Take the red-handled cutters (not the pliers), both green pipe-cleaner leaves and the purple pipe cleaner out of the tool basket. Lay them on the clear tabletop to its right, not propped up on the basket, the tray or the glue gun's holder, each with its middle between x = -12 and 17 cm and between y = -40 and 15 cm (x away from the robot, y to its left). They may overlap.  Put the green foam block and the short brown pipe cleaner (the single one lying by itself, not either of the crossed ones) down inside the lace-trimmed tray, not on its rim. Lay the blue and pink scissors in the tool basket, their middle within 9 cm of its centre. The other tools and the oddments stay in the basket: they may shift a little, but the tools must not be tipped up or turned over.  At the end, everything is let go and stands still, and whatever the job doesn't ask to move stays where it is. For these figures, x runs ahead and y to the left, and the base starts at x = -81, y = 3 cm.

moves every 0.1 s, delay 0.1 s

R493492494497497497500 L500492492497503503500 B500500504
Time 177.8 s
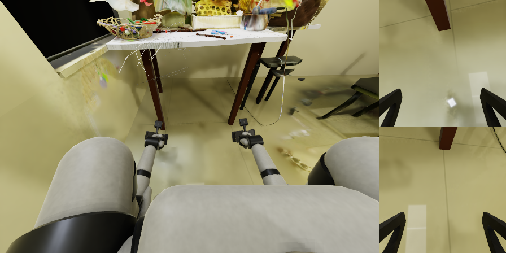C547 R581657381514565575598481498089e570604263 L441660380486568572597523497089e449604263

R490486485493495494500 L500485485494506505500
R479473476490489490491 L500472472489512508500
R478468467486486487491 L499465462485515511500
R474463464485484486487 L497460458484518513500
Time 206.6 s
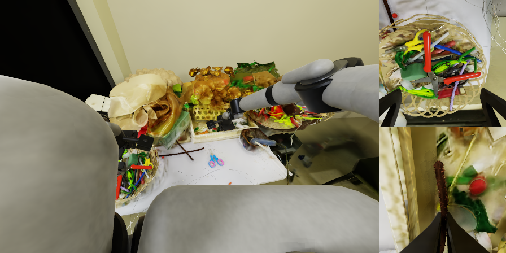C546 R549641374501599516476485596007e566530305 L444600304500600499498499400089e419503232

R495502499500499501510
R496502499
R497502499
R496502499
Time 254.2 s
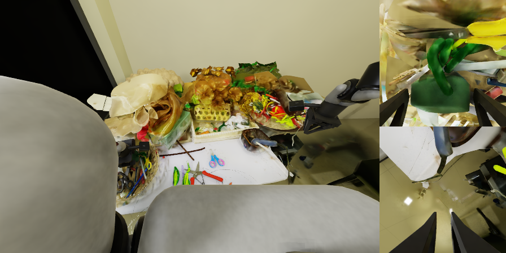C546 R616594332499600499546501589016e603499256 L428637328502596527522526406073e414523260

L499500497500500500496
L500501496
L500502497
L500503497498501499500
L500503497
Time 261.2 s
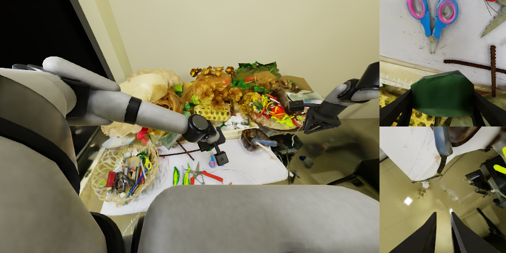C546 R616594332499600499546501589016e603499256 L528618340505594534405515474061e447530300

L545504546502512503500
L537504553502510502500
L522503560501505501500
L512502562
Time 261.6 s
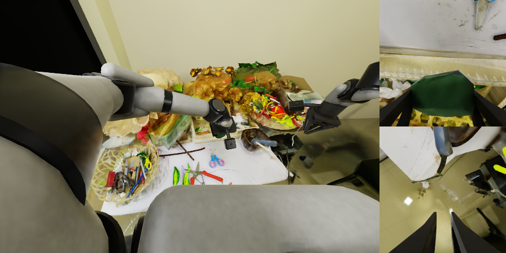C546 R616594332499600499546501589016e603499256 L539620360505594535402511485061e461536306

L507518547
L505535532
L507539510
L510532502
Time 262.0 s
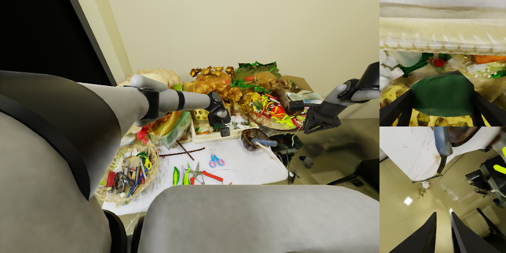C546 R616594332499600499546501589016e603499256 L538631375504594535402510484061e471543309

L507520503
L506515503
L503508502500500498514
L502504500500500498511
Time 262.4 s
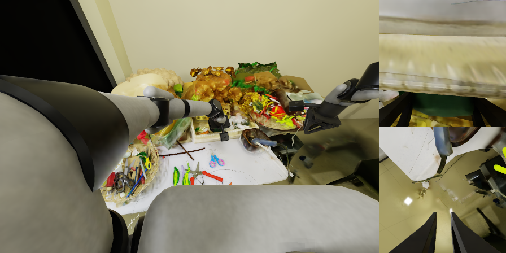C546 R616594332499600499546501589016e603499256 L539637376505594535402511485066e475548308

L502500501501500499506
L502499501
hold
L501499502
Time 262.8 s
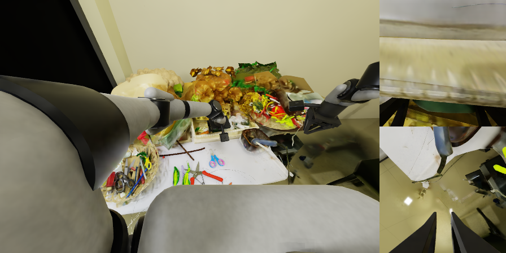C546 R616594332499600499546501589016e603499256 L539637376506593535402511485072e475548308

hold
hold
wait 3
L500490496
L500479493
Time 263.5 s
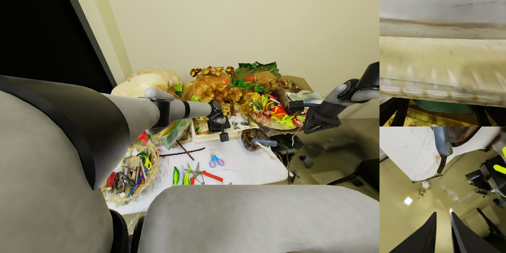C546 R616594332499600499546501589016e603499256 L540636376507593536402513485072e473547308

L499461486499501501500
L494451482
L489465465497506505500
L486485449494510508500
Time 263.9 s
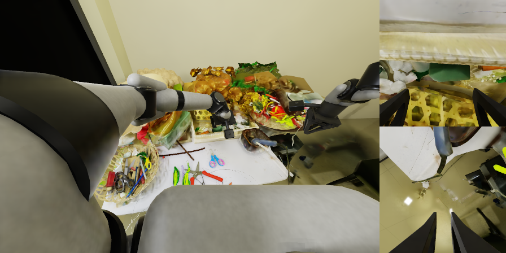C546 R616594332499600499546501589016e603499256 L541619367508593535401512490072e466539308

L482503442490516510495
L483507444489521510495
L484508456489523509490
L485511463489525508492
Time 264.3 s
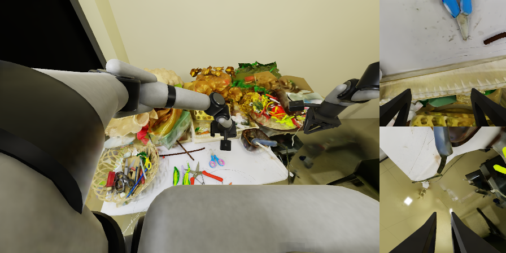C546 R616594332499600499546501589016e603499256 L536623344503598519402499517064e461533306

L488514467489526505489
L487516471490525505493
L491521473491521503492
L494528473492517502495
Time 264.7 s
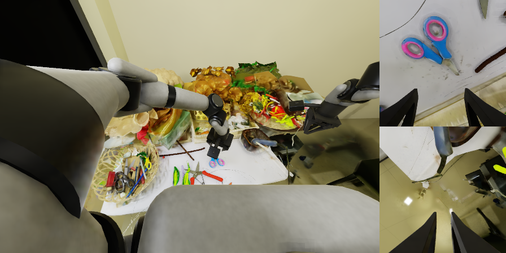C546 R616594332499600499546501589016e603499256 L531629332501600504413499550050e462534306

L496528480495509501500
L499523487498503501500
L500511494
L500504498e498507500
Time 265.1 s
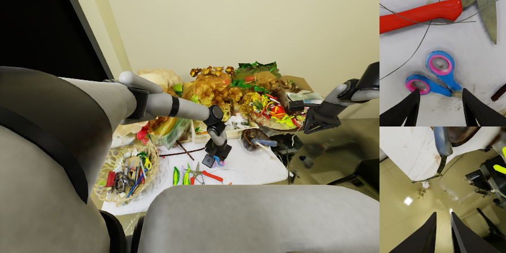C546 R616594332499600499546501589016e603499256 L530638326500600499418500557048e463539307

Le497504500
hold
L497500501
L497500501
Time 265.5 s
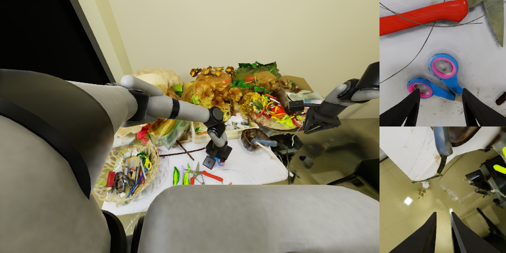C546 R616594332499600499546501589016e603499256 L531638326500600499418501557048e463540307

L498499501
hold
hold
hold
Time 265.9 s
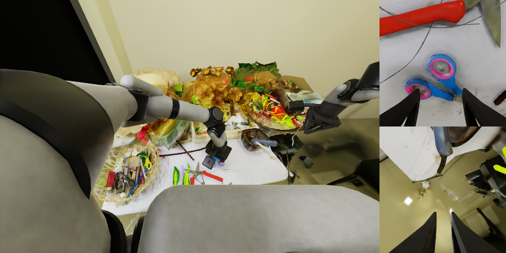C546 R616594332499600499546501589016e603499256 L530638326499600500418500557048e463541307

hold
L496504494
L492509489
L491514489500499500500
L492517489
L497514494
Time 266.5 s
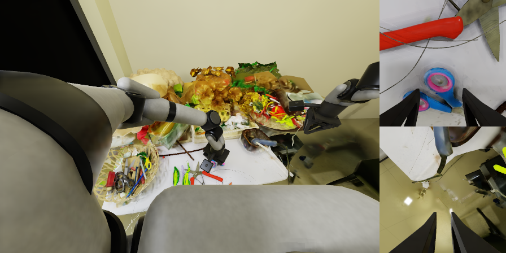C546 R616594332499600499546501589016e603499256 L527643322499600500418499557048e461542306

L500512496
L502507498500499499460
L501504498500499499460
L501502499500500499464
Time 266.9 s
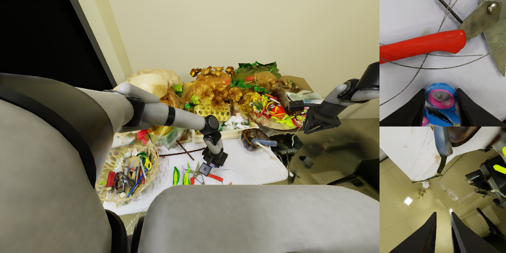C546 R616594332499600499546501589016e603499256 L526645322499600500417499556036e460544306

L502502499500500499465
L502502499500500499465
L501490498
L499478498
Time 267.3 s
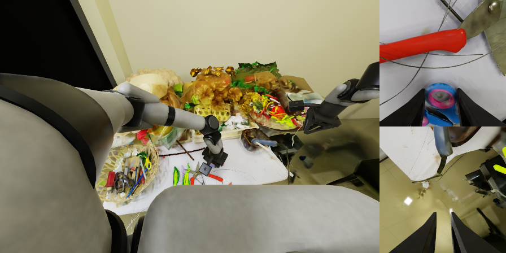C546 R616594332499600499546501589016e603499256 L527644322499600500418500557036e458541305

L485460493500498500490
L471450488501497501490
L463455484503494501490
L460465479504492501490
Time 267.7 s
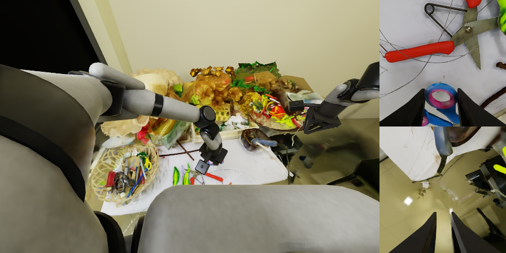C546 R616594332499600499546501589016e603499256 L519627316500600502416499554036e450530301

L468476480502493501490
L477482486501494500490
L490491496501496500490
L496497497
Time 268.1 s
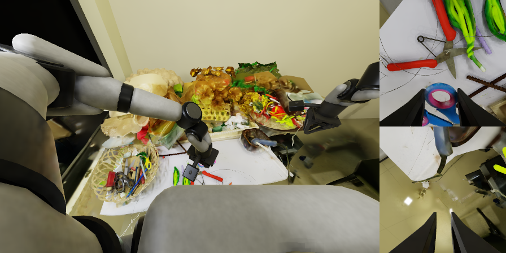C546 R616594332499600499546501589016e603499256 L509619310500600504412498548036e440520293

hold
hold
hold
L489500494500498500490
L478500490500496500490
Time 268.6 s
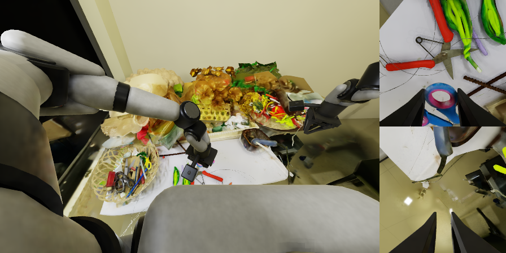C546 R616594332499600499546501589016e603499256 L509620308500600503412499547036e437519290

L460500484500494500490
L449499484501492499490
L440498484500490499490
L438497489500490499490
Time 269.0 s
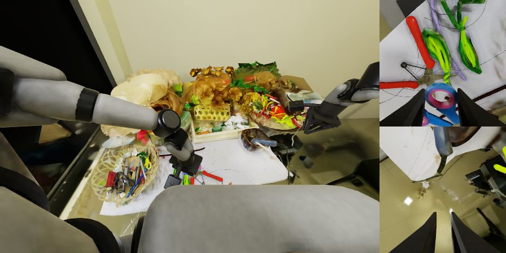C546 R616594332499600499546501589016e603499256 L486620300500600502406499535036e427514275

L436497496501491500490
L436498498500490500490
L436498505500490500490
L434499512500490500490
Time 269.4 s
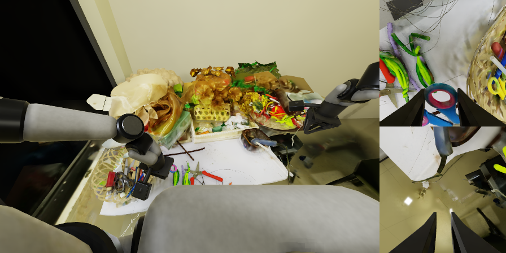C546 R616594332499600499546501589016e603499256 L464620299500600501403500524036e420510260

L436499515500491500490
L437500515500491500490
L439501518500492500490
L439504517500492500490
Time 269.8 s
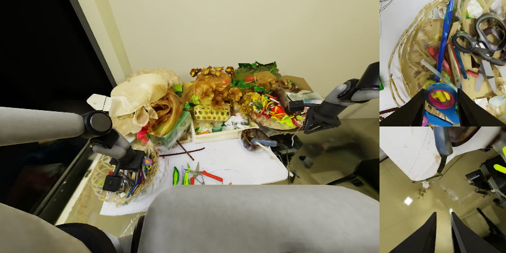C546 R616594332499600499546501589016e603499256 L438620306500600502401499511036e418510255

L452519518499493499490e494516515
L465532518499495499490e495524526
L484537509497498499490
L497534506
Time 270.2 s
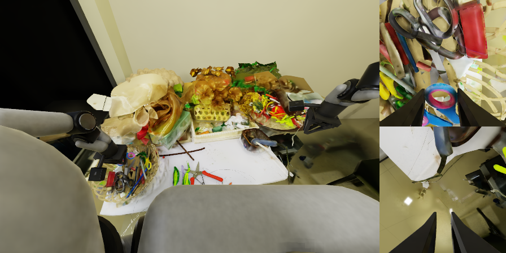C546 R616594332499600499546501589016e603499256 L420630312499600500400499502036e417515260

L503523507
L504517507
L501508503501501500514
L500502502501500500509
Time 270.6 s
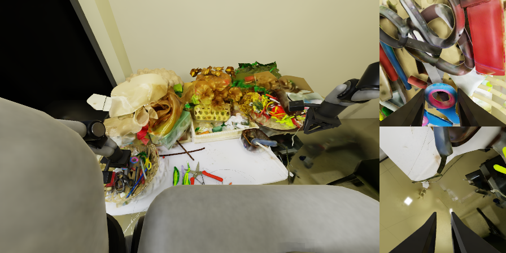C546 R616594332499600499546501589016e603499256 L422637314500600500400500503036e417520266

L500500501500500500508
hold
hold
hold
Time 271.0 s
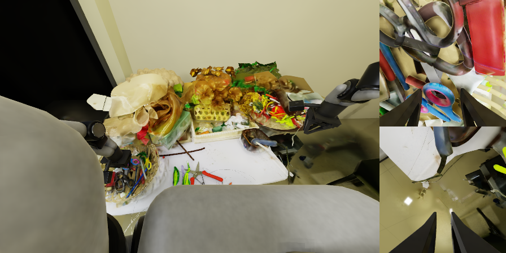C546 R616594332499600499546501589016e603499255 L422637314500600500400500503043e417519264

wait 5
L500488499
L500476498
L501457490
L503446482
L503448476
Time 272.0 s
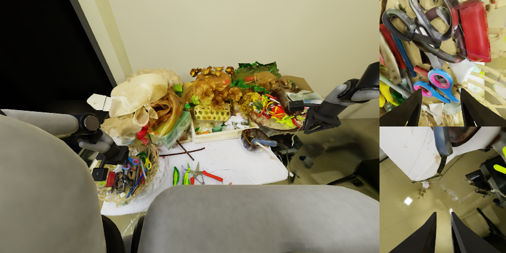C546 R616594332499600499546501589016e603499255 L423620310499600501400499504043e418512255

L502454476
L503466480
L502475486
L501488492
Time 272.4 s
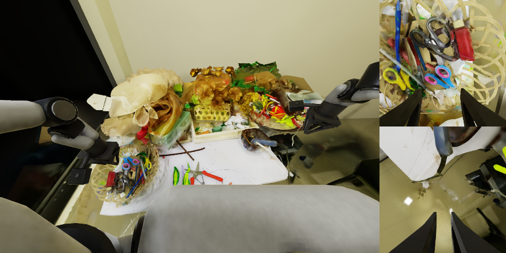C546 R616594332499600499546501589016e603499255 L423608304499600501400499503043e418506244

L502497495
L501500497
L501501497
L501501496
L501501497
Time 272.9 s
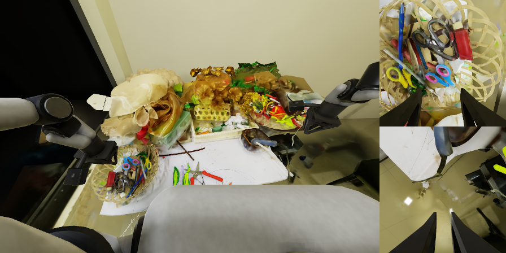C546 R616594332499600499546501589016e603499255 L423607304499600501400499503043e418506242

L501500498
hold
hold
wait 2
L511504504500496500490
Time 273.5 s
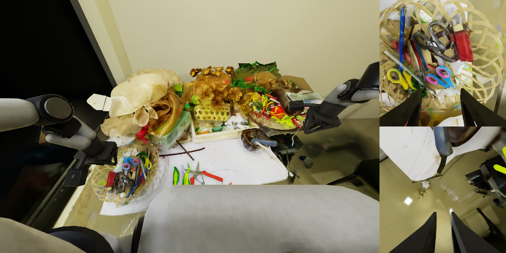C546 R616594332499600499546501589016e603499256 L424607303499600501400499502041e418506243

L522508509500492500490
L541515517500486499473
L554520523499482499479
L551527521498485499483
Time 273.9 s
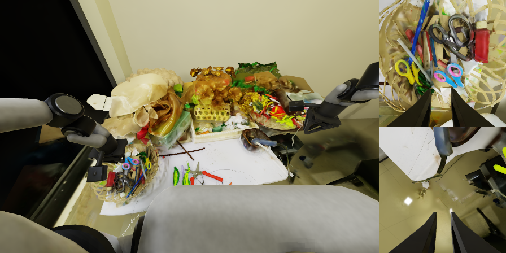C546 R616594332499600499546501589016e603499255 L438612309499600501402499482010e418508249

L541532519499489500494
L525529513500494500494
L514525509
L505514506
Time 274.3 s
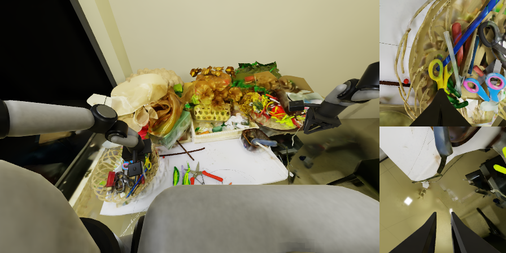C546 R616594332499600499546501589016e603499256 L450623314500600499404500473000e419512260

L500505504
L500501504
L500500505
L500500505
L500500505
